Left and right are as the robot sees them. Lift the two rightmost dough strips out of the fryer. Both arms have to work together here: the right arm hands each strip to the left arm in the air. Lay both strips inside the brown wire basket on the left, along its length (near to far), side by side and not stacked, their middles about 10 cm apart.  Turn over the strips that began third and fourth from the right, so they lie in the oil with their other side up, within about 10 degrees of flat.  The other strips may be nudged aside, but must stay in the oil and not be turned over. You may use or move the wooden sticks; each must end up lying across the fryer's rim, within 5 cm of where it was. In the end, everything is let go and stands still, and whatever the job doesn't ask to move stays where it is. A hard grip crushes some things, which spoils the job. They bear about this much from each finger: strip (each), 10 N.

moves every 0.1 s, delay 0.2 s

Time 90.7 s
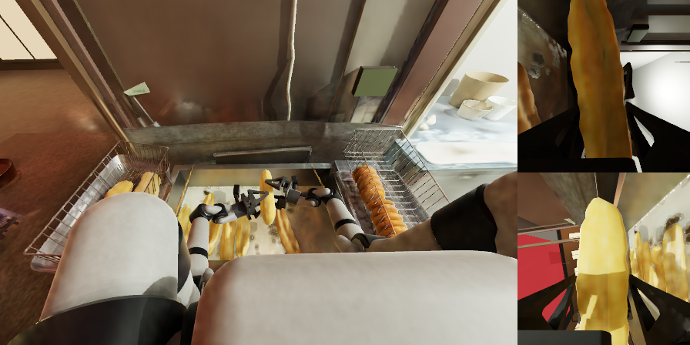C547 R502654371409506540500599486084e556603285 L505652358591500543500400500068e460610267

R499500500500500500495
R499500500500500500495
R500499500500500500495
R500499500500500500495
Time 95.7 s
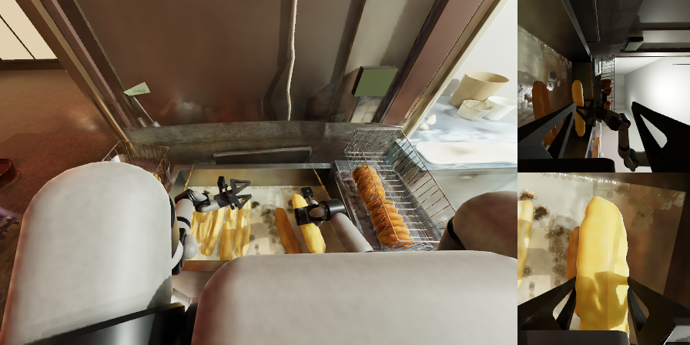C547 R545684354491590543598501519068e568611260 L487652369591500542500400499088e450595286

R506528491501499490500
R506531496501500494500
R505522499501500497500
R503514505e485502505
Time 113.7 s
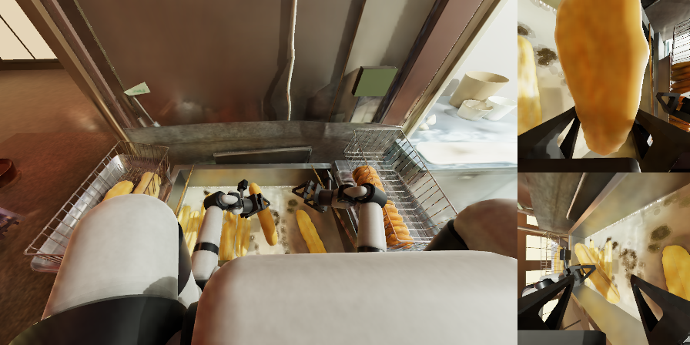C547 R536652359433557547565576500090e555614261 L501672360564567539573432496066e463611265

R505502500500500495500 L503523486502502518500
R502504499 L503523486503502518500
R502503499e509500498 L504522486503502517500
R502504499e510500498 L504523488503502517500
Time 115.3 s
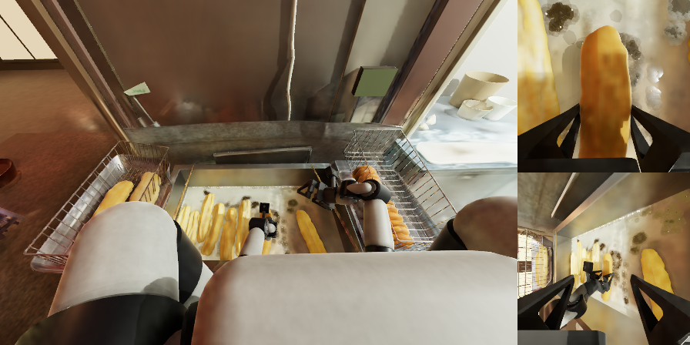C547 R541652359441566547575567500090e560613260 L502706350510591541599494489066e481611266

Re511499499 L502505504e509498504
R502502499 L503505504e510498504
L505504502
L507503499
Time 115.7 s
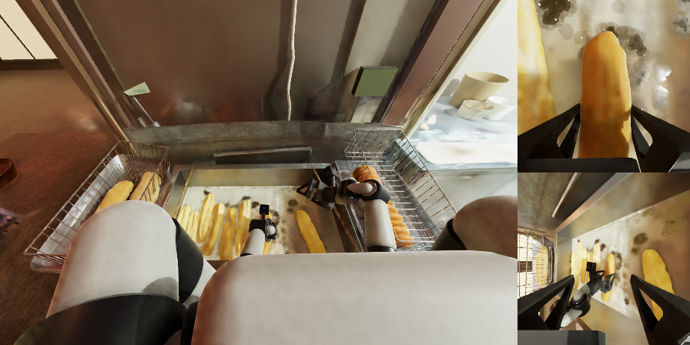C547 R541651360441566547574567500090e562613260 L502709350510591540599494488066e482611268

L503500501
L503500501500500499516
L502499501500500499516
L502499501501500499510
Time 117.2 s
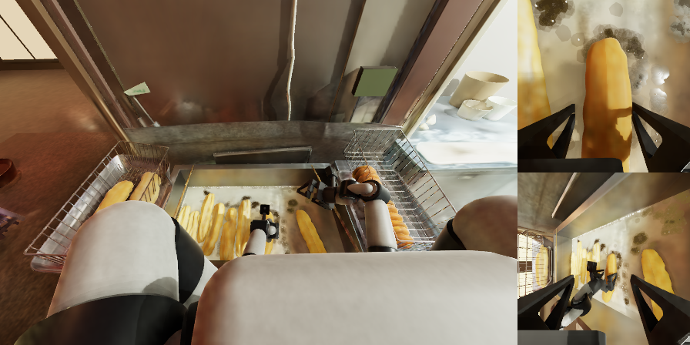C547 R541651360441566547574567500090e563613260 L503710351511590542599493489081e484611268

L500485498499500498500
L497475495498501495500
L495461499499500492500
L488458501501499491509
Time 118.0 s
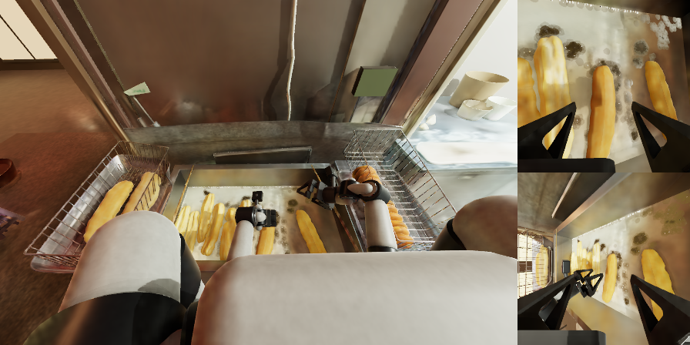C547 R541651360441566547574567500090e563613260 L501687353525586544597478490088e477614256

L475461508502496492500
L474461509502495492500
L473460510503495492500
L478465510503496493500
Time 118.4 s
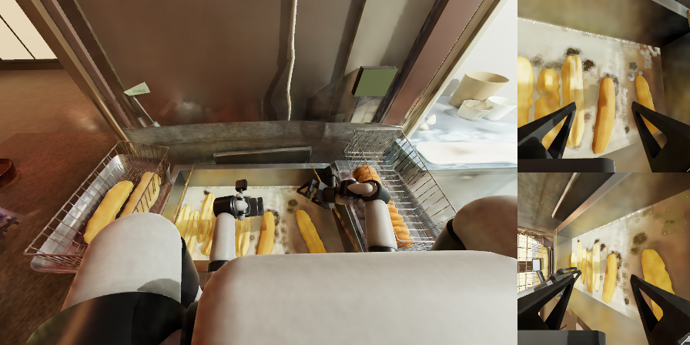C547 R541651360441566547574567500090e563613260 L488668357531581550594466496088e473615254

L483470510502497494500
L493484506501499497500
L499493504
L502498501
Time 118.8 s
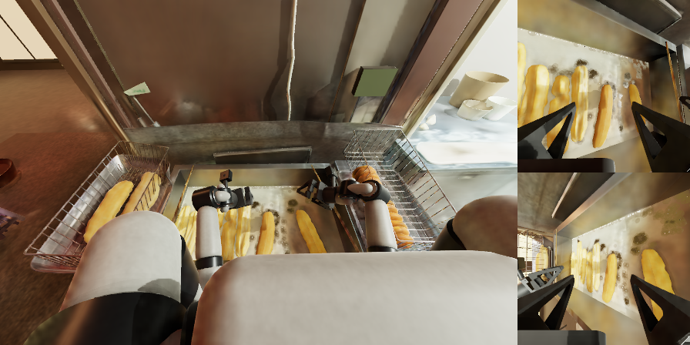C547 R541651360441566547574567500090e563613260 L479656360534577554591459500088e472615255

L502499500
L502499500
L502499500
L502499500
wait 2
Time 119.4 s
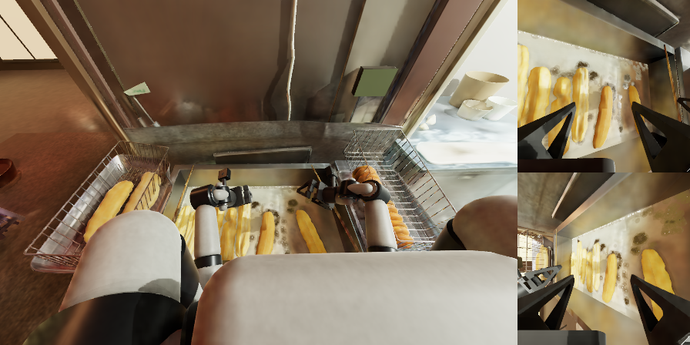C547 R541651360441566547574567500090e563613260 L478655360535576555591459500088e472615256

hold
hold
hold
hold
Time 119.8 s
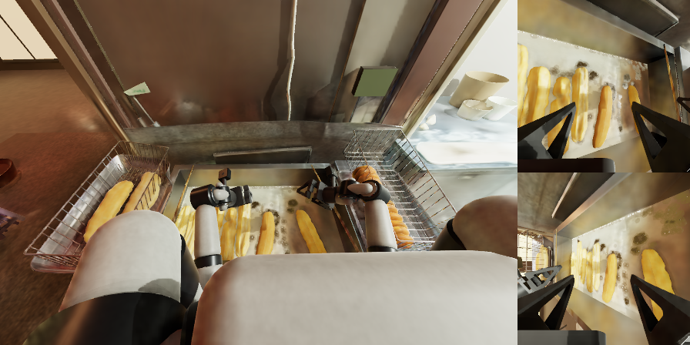C547 R541651360441566547574567500090e563613260 L479655360535576554591458500088e472615256

hold
hold
hold
hold
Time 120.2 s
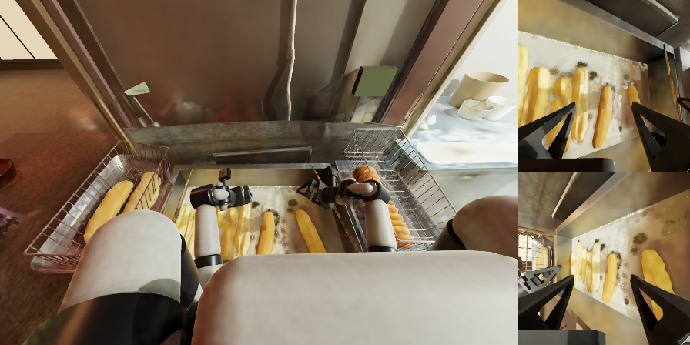C547 R541651360441566547574567500090e563613260 L479655360535576554591458500088e472615256

hold
hold
hold
hold
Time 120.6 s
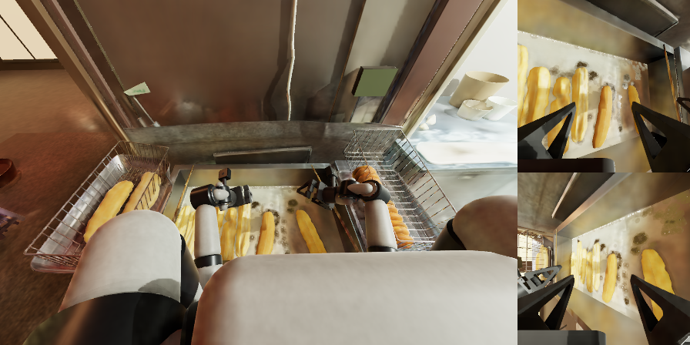C547 R541651360441566547574567500090e563613260 L479655360535576554591458500088e472615256

done
